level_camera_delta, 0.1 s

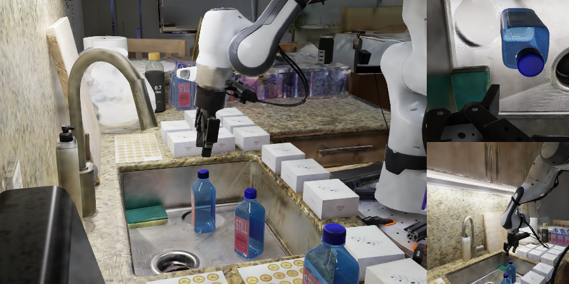R -25 389 1085, -13 99 -3, 23 0 -97, 65. Camera 459, 0 32 95, 100 0 0

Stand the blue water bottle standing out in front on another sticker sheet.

R501517499500500500495
